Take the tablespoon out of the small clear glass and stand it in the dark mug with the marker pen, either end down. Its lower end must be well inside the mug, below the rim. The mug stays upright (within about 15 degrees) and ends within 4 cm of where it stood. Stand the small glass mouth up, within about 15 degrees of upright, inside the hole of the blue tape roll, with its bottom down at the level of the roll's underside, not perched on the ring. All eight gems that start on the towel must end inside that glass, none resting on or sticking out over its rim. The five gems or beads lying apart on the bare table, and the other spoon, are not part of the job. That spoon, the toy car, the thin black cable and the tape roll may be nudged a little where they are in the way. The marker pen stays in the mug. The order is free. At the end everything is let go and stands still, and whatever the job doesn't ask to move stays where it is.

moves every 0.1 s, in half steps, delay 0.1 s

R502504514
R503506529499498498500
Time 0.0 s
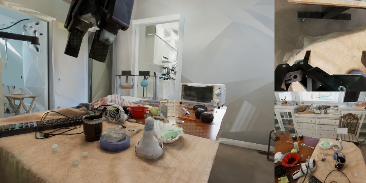C505 R476496311476597496432486572085e384398276

R507516571499494496500
R510526608498492494500
R513538651498490492500
R517548677496488493500
R520552693496488493500
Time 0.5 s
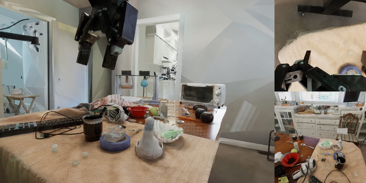C505 R477499327481598494427489567085e389396279

R525552697496488493500
R530552698496488493500
R532552699496488493500
R531548689496488493500
R531546683496490495500
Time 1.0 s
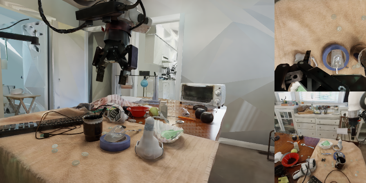C505 R479508363488599490419496559085e405394296

R529538656496492495500
R529532633499494496500
R523522595
R521514567
R514506540
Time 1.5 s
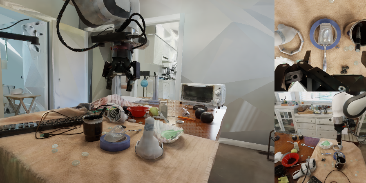C505 R482515388492599488415500553085e417397313

R509500522
R504496513
R501494510
R500494508
R500496508
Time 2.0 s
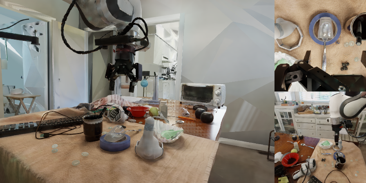C505 R484516391493599488415500553085e419399317

R498496507
R497498505
R497500503
hold
hold
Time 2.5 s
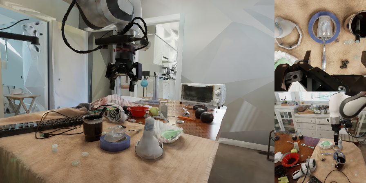C505 R484516392493599488416500554085e419399317

hold
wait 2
R503512501501498497460
R505524503503498497460
R514562510508500493460
R519596515514500490460
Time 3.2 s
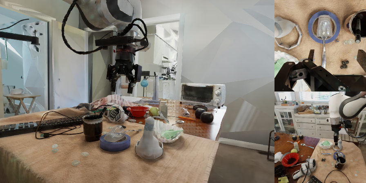C505 R485517393493599489416500554069e420399318

R522628516519500488462
R525644513521500485471
R526632509519498488479
R525614505517498488489
R520578502514496491500
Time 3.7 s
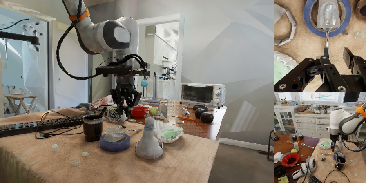C505 R488539398500600500417501556027e426404325

R516550499510496493500
R510522497507494496500
R506504494505494496500
R504496492505494496500
R502494493503494497500
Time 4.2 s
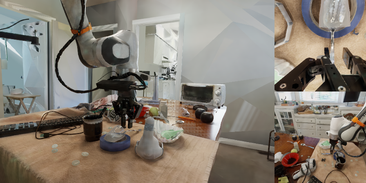C505 R490548399503600503417501556026e430407330

R501496491504494499500
R501496491504494499500
R499496490
R497496490
R494494494
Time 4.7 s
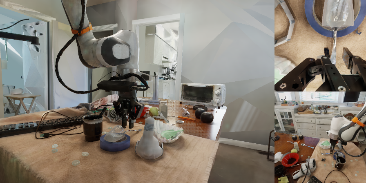C505 R491549398504600505416501554026e430407329

R493492498
R496492499
R498494501
hold
hold
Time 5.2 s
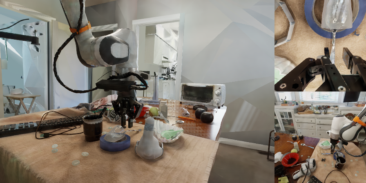C505 R490548398504600506416500554026e429407328

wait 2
R501514502
R501526502
R503538503
R506548505
R507548508
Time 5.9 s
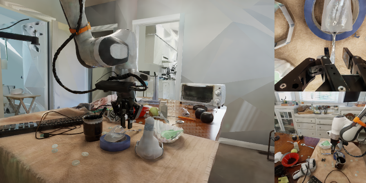C505 R490549397504600505416500554026e430407329

R507544508
R507534510
R510522512
R510516512499500498474
R510512512499500498474
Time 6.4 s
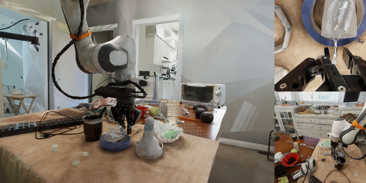C505 R489554397504600505416500554025e432409331

R510512512499500498476
R510512512499500498485
R510512512499500498493
R509512510499500498493
R514508517501500497493
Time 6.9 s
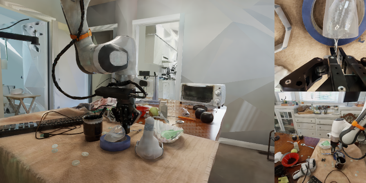C505 R490554397504600505416500554007e432409331

R518504524505500496493
R526500538508500493493
R531496547510500493493
R537492558510500493493
R541490565511500495493
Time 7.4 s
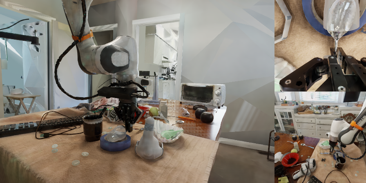C505 R493553401507599509416501554007e433410332

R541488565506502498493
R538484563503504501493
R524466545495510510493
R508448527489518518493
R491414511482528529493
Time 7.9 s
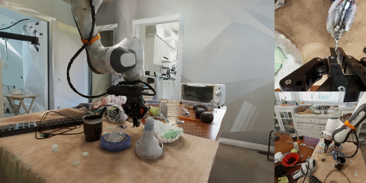C505 R500551412508599511416500555007e435414336

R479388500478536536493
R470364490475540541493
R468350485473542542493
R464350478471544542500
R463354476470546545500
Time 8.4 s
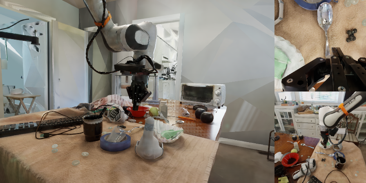C505 R498532413486599498431492571000e435413335

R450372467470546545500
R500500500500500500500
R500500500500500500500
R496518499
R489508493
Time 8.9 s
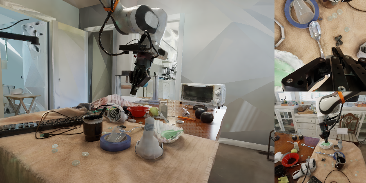C505 R495518412471596494443488581000e435413334

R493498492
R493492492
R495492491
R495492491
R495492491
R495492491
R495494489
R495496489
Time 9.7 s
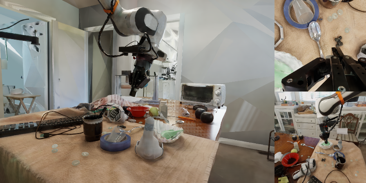C505 R494519412472596493442489581000e436413334

R495498491
R498500492
hold
hold
hold
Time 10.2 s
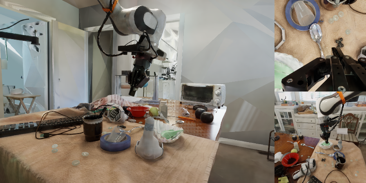C505 R494519411472596492442489581000e435412334

hold
hold
R501508504501498497526
R503516503505496494526
R508542504510490484524
R509564503514484477515
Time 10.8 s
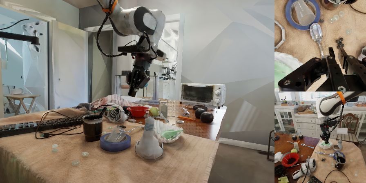C505 R494520411473596493441490580015e435412334

R509590501519478467507
R506606500521472460500
R503608497523472459500
R501600496522472462500
R500580494520476469500
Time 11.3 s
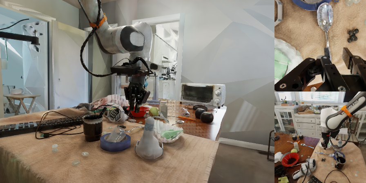C505 R497540412498600504427496568027e432411334

R503564497517480474500
R506544500512486479500
R508532504508490485500
R508520506506494492500
R511512509503496495500
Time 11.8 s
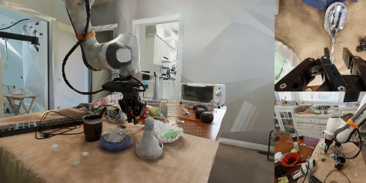C505 R496548411510599511421501561027e432411335

R511508509
R511508509
R511508509
R511508509
R511508507
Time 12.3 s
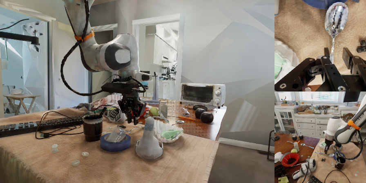C505 R496549411511599512420502560027e432411335

R509508508
R507506508
R506504506
R506500505
R503500503
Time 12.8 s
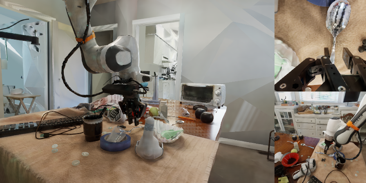C505 R497550412511599512420502560027e432412336

hold
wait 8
R501510502
R504522505
R505534509501500502500
R509542514
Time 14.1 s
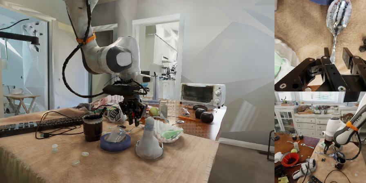C505 R497551412511599512420502560027e433413337

R511538515
R509534516
R509522514
R505510511
R505502511504502501474
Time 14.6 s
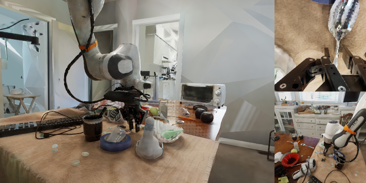C505 R498557412511599511420502560027e435416340

R503498510506502500474
R503498510504502501476
R500500508504500501485
R500500506504500501493
R500500506504500501493
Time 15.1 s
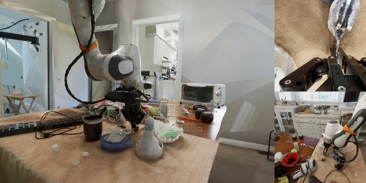C505 R499557413511599512420502560007e436417340

R499488504503502501493
R501474504
R497450503499502503493
R494428502496506508493
R478400496489516518493
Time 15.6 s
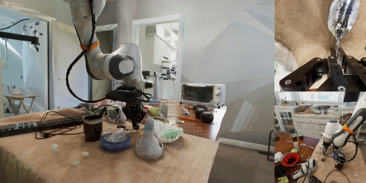C505 R500555415511598513421500561007e436416339

R466378492484524528493
R455360491478534536493
R449352491475540541493
R447350491474544544493
R447356491472544544493
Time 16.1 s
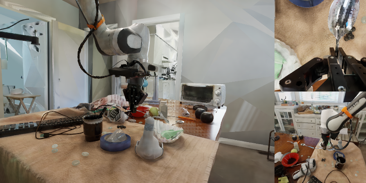C505 R495535415492600503432492572007e432411334

R436372484470544545493
R426386477469546543493
R400414466469544543493
R378434456469544541493
R358452446468542539493
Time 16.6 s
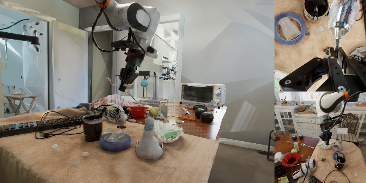C505 R479513413460592494457488590007e431409331

R345460439468542539493
R335464434469540537493
R333464428469540537493
R347466430472536532493
R362468432473532527493
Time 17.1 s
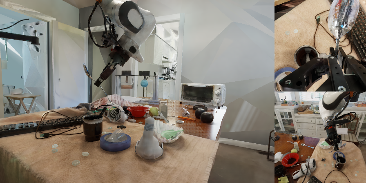C505 R453508407436577492481494598007e427405327

R395482432477526522493
R424494431480524517493
R462510430483518512493
R493522431486514509493
R509522441489512505493
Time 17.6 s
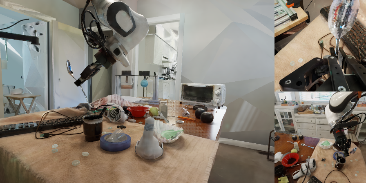C505 R441509399428569493491500600007e424402323

R513518454492508502493
R507510469494506500493
R500506479496504499493
R497504484
R495502485
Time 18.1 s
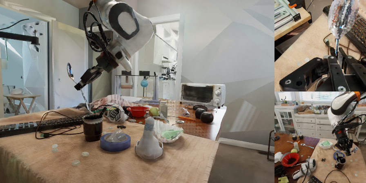C505 R444512394427568495494501600007e425402322

R495500485
R495500485
R496500487
R496498489
R496496493
R496494495
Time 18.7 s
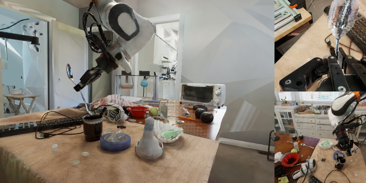C505 R444513393426567495495502600007e425402322

R497494497
R497496499
hold
hold
R503502497
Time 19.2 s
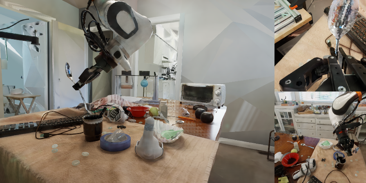C505 R443512392427568495495503600007e424401321

R503504497
R502502499
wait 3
R499512503498500501493
R497522503
R503542501497502503493
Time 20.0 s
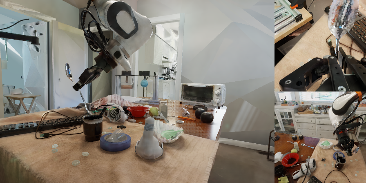C505 R443512392427568494496503600007e424401321

R507560502497504503493
R514572504497506505493
R516578505498506507493
R516572505500506506493
R515564508502506508493
